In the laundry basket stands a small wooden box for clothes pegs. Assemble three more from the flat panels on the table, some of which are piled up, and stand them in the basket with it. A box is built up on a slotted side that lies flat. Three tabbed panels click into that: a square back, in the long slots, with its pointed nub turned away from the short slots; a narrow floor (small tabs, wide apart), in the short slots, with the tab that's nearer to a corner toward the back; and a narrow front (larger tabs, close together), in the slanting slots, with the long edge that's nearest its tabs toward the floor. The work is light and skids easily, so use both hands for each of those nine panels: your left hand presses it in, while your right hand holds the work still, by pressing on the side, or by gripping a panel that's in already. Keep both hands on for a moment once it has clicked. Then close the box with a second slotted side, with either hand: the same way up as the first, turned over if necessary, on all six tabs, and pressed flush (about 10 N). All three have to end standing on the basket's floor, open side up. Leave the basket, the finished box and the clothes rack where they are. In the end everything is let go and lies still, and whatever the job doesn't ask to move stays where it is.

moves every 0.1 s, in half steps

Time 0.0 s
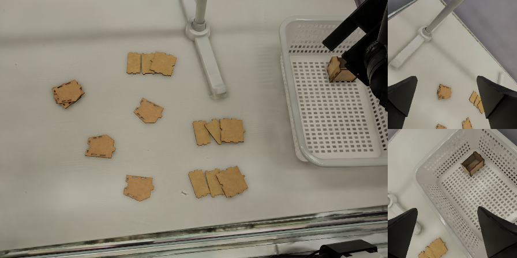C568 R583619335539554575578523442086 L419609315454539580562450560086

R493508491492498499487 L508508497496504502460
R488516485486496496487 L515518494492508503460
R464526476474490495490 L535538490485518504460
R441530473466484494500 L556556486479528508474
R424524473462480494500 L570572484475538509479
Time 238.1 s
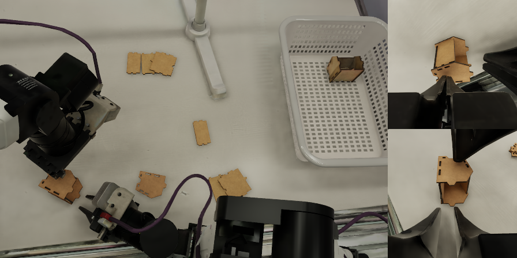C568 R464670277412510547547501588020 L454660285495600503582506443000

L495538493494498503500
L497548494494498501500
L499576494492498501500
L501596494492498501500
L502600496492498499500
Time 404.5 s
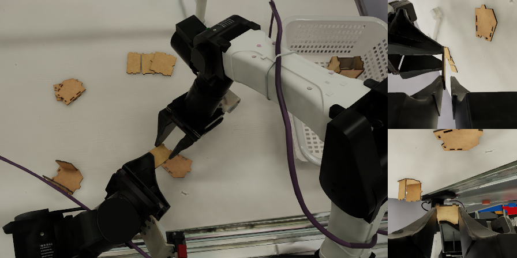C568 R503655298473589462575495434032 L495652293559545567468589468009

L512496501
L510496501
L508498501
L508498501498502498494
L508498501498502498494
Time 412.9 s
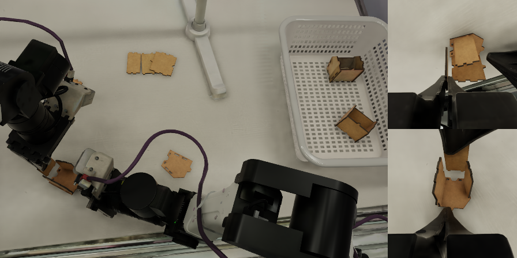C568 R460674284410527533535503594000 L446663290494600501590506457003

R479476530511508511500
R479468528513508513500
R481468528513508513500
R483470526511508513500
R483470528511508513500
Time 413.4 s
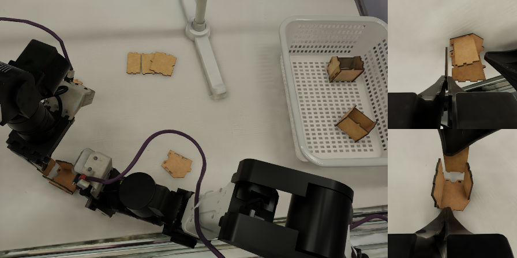C568 R459674285410526534535502593000 L446663290494600501590506457003

R485474524509506511500
R490480517507504509500
R497490510504504504500
R499498506
R502502504
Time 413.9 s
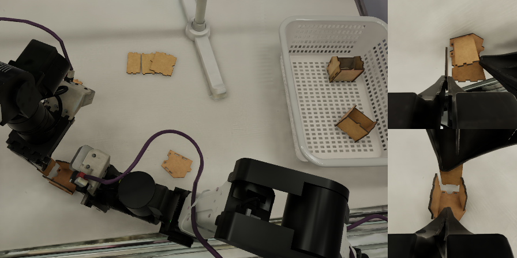C568 R457670287409520537538500593000 L446663290494600501590506457003

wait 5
R500504500 L502500502
R498506500500498498500 L504502502
R496514502 L506506501502498500499
R494522501 L508512501
R494532499 L510516497
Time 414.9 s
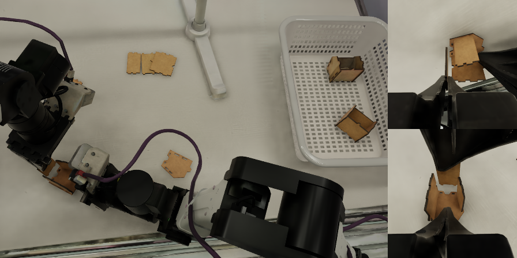C568 R456673289410521538539500592000 L447663290494600501590506457003

R496532500 L511520495500498500499
R496516498 L509518495
R496504498504498502500 L505518492
R498502498 L505516492
R498506496502498500500 L505516492
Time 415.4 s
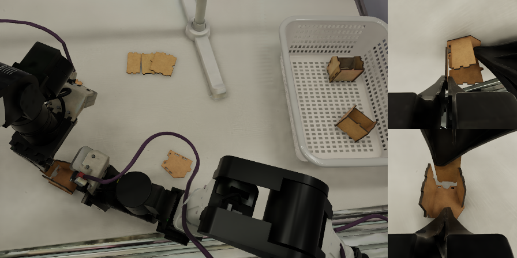C568 R456676289410521538539500592000 L447664289494600501590506457003

R501508494500498498500 L505514492
R503514494500498496500 L505512494
R505520492499498494500 L505512494
R507522493499498492500 L503512494
R509526493499498492500 L502510496
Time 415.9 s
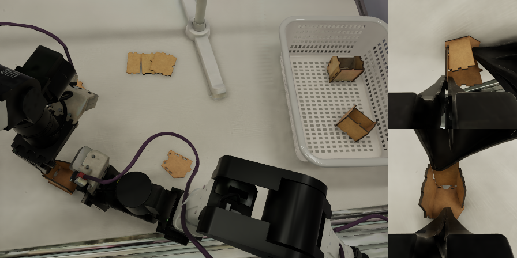C568 R456676289410521538539500592000 L448665289494600501590506457003

R509528493497498490500 L502506500
R509528493497498490500
R509530493497498490500
R509530491497498490500
R509530491497498490500
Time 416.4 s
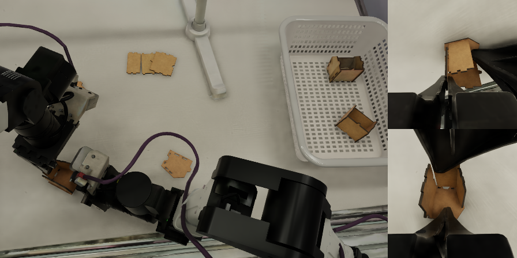C568 R456676289410521538539499592000 L448666289494600501591506458003

R509530491497498490500
R509528491497498490500
R509528491497498490500
R509528493497498490500
R509528493497498490500
R511528493497498490500
R509526493497498490500
R511526495497498492500
R511524495497500492500
R510524497499500492500
R509522495499500492500
R510522497499500492500
R510522497497500494500
R510522499497500494500
R510522497497500494500
R508522497497500494500
R509522495497500492500
R508522497497500492500
R508522497497500492500
R510522497497500492500
R510522497497500492500 L500502500
R510522497497500492500 L500506500
R510522497497500492500 L500508500
R509522495497500492500 L498510498
R509522495497500492500 L500508500500502500499
R509522495497500492500 L500506500
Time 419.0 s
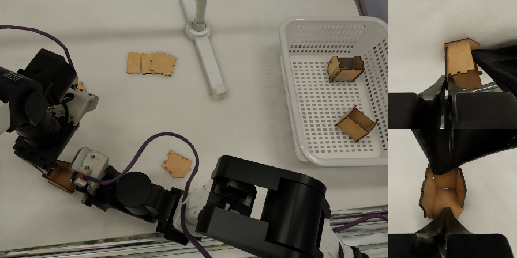C568 R456676289410521538538499592000 L448667288494600501590506458003

R510522499497500492500 L500506500
R510522499497500492500 L500506500
R510522497497500492500 L500508502
R509522495497500492500 L500512500
R509522495497500492500 L502518500
R508522497497500492500 L502524502
R510522497497500492500 L502530502
R510522497497500492500 L504542504
R509522495497500492500 L503554506
R509522495497500494500 L504568502
R509522495497500494500 L504576502498500500498
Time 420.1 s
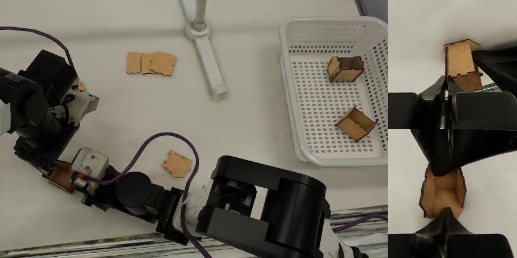C568 R456676289410521538538499592000 L448667288494600501590506457002

R510520497497500494500 L502578500498500500499
R510520497497500494500 L500582496496500502499
R508522497497500492500 L500582496
R509520495497500492500 L500580496
R509520495497500494500 L499578492494500501499
R508520497497500494500 L497576490492500503499
R510520497497500494500 L495560487492500503499
R510522497497500492500 L496546483492500503499
R509522495497500492500 L497532490496500502499
R509522495497500492500 L500520496498500502499
R509522495497500494500 L500518498
R510520497497500494500 L500520498498500502499
R510520497497500494500 L498522496
R510522497497500492500 L498524496
R509520495497500494500 L498524496
R509522495497500494500 L498524496
R509522495497500492500 L498524496
R508522497497500492500 L498524496
R510522497497500494500 L498524496
R510522497497500494500 L499524494
R508522497497500492500 L499524494
R509522495497500492500 L498524496
R509522495497500492500 L498524496
R508520497497500494500 L499524494
R510522497497500494500 L498524496
R506510499498500496500 L499520494
R500500498500500500500 L497518492
R494484499501500506500 L499510494
R488470503503500512500 L498504496498500502499
R487466505505500513500 L498502498
R485462506504500515500 L500500500500500500499
R485464504505500513500
R485464504505500513500
R488464503505500513500
R489462505504500515500
R500456500504500515500
R513450493504502515500
R530446483504500515500
R545440479505500513500
R538438480505500513500 L500500500500500500521
R522432482504500517500 L500500500500500500521
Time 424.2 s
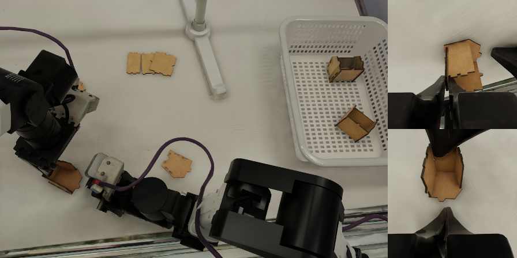C568 R464677286410524537538498592000 L448668288494600500590506457013

R503432490506500519500 L500500500500500500518
R493432493506500521500 L502498502
R488424499507504525500 L498488498500500502500
R486418500509508531500 L497480492496500502500
R488418497510514535500 L495458487
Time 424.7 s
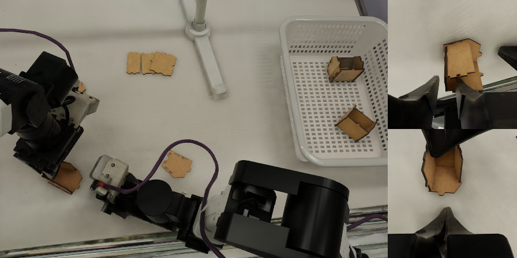C568 R466677286411524538539498592000 L447668287493600499590506457022

R489416493511520542500 L495438489496498504500
R488426485511518542500 L501422508502492500500
R484434478509516541500 L507416525508486497500
R484438478506510537520 L505432543510472497500
R485444476503504530520 L502452553508458497500
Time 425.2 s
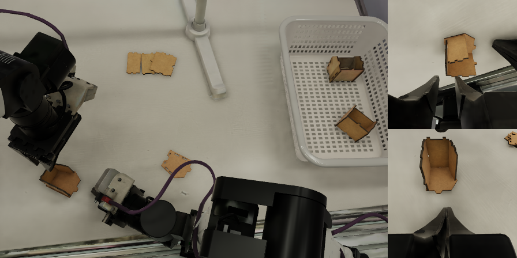C568 R467677284414516548548496588010 L449658291494600500592506461022

R484444480501500526518 L499474562504446498500
R484444482501498524500 L494492568500438500500
R484444484501496524500 L496500570500436500540
R484444484499496524500 L496500572502436500540
R484444484499496524500 L497498576504434498531
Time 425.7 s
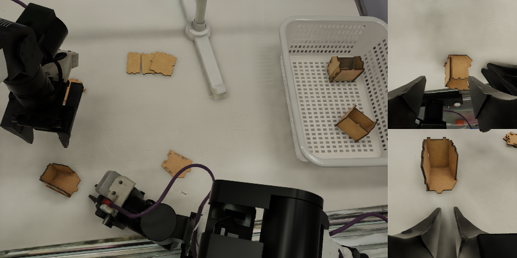C568 R467677283414516549549496587019 L449659302493600497600507493061

R484444482499496524500 L497498580504434498500
R484446484501496524500 L497500580504432498500
R483446490502498522500 L497502580504432498500
R484446500502498522500 L497504578504432500500
R485446506504500523500 L497504580504432500500
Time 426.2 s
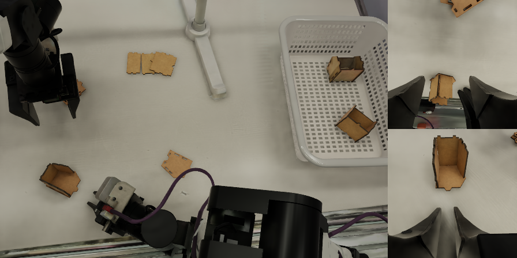C568 R466677280413515547547498588019 L450662315494600495596507526064

R487448511504502521500 L495506580504432500500
R489452511504502519500 L493506578504432500500
R491460511504502515500 L491506580504432500500
R493468509503502510500 L491506580504434498500
R493476507503502508500 L491508578506442499500
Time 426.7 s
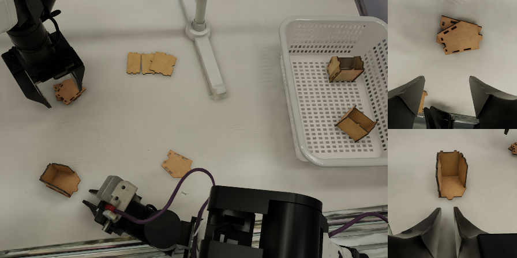C568 R465672280412508546547500588019 L450667332496600494579507561064

R495484506 L491510565506452499500
R497490506 L492506551506462499500
R498496504 L494508540506474499500
R498498504 L494508534506480499500
L492510531508486499500
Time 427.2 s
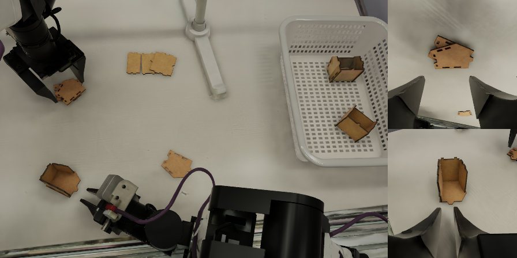C568 R464670280412506546547501588019 L450671337496600493568508573064

L490510531508488499500
L491506529508490499500
R502504502 L490506521506492499500
R502504502 L490508515504492500500
R502504502 L491512509502494500500
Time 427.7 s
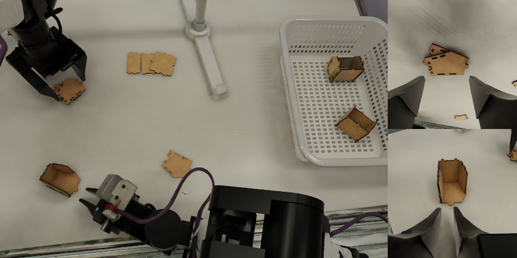C568 R464670280412506547547501588019 L450673339497600495566506574064

R502504500 L489510507500494500500
R502504500 L489510505500494500500
L489506505500494500500
L489504505500494500500
L489502505500494500500
L489502505500494500500
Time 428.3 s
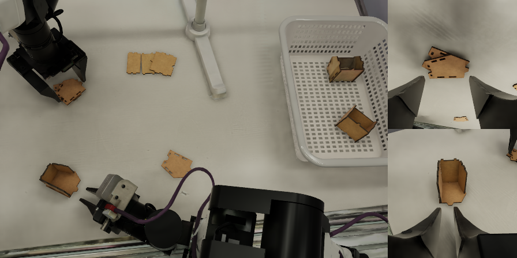C568 R464670280412506547547501588019 L450674339496600494566507575064

L491502505
L494500503
L498498504
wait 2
L502498502
L502500504
L503502506
L505504507
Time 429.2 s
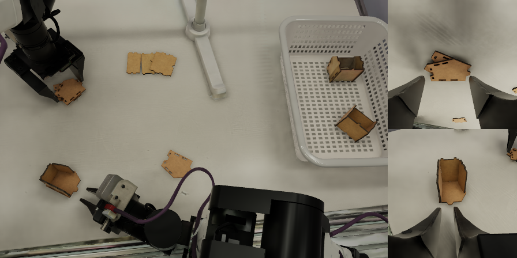C568 R464670280412506547547501588019 L449675339497600493564507576064

L505506509
L507504511504500498500
L505506511
L505506509
L506506503
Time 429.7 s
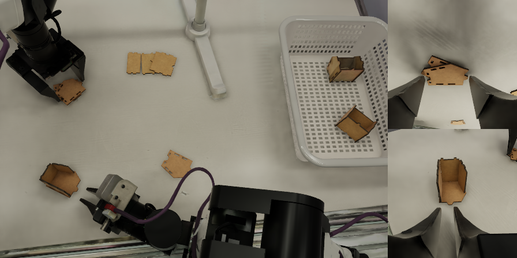C568 R464670280412506547547501588019 L449676341497600494564507577064

L504508498
L505508494
L505506494
L503506492
L503504492
L505504492
L503504494
L503504494
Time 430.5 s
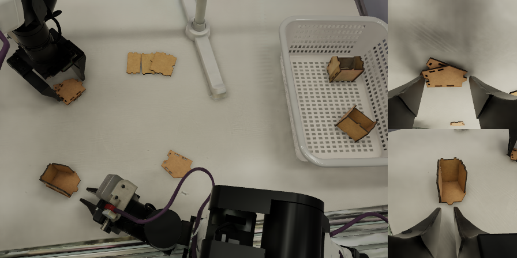C568 R464670280412506547547501588019 L449677341497600495564506577064

L503504494
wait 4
L500502498
L500502498498500502500
L500504496
L500502496
L500502496
L500504496
L500502496
L500504496498500502494
L500504496498500502494
L500504496498500502487
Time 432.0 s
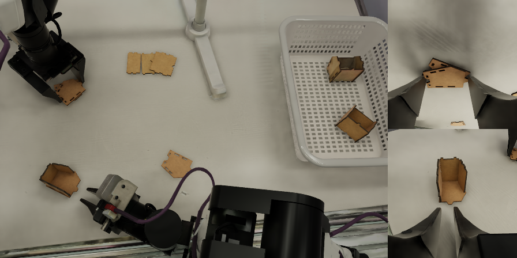C568 R464670280412506547547501588019 L449677340497600494564506577060

L500504498498500500489
L500502498498500500490
L500502496498502500490
L501496492496502502490
L499488488494500501490
L500466486494502501490
L500446484494502501490
L501426488498510500490
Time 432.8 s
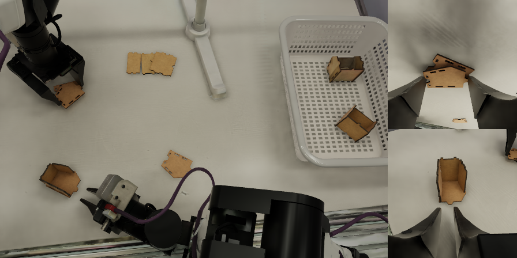C568 R464670280412506547547501588019 L449677338497599490563510577060

L502410500506518499490
L503408492512532497490
L504410480514544498490
L507414458514554498490
L507424440512560497490
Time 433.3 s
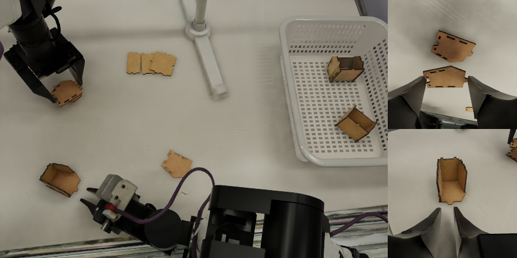C568 R464670280412506547547501588019 L450669335496600491574509567060

L506438428508564497490
L504446428508566497490
L505448434510566497490
L505448436510566497490
L507448438513566495490
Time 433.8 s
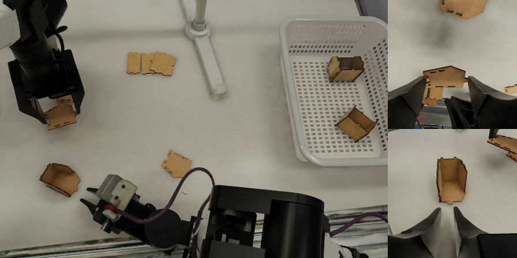C568 R464670280412506547547501588019 L452663318494599490592509537060

L505450438513566495490
L503454436511564495490
L505454438511564495490
L505456438510564497490
L503458436510564497490
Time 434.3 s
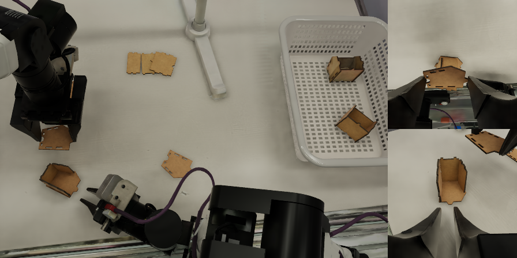C568 R464670280412506547547501588019 L453658302493600494600507498060

L503460434508564497490
L502460432508562497490
L504470444511556495490
L507482455513550495490
L505500472511536495490
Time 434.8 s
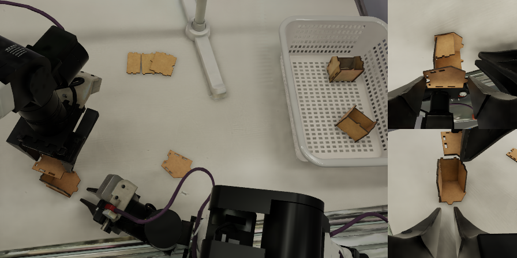C568 R464670280412506547547501588019 L454655289493600498594506466060

L503512488511524495490
L504518502513516495490
L505510513515512494490
L506504517515510494490
L506500519515506494490
